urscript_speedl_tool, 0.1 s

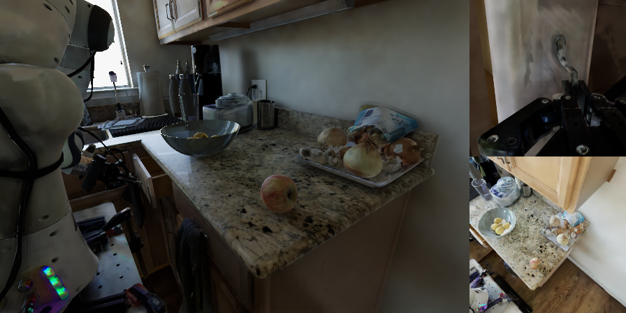R -449 427 858, 68 58 44, -48 81 -32, 11. Camera 305, -2 37 93, 100 4 0

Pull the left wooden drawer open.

speedl(in_tool([-0.001, 0.104, -0.147, 0.00, 0.00, 0.00]), a=5)
rq_move(255)
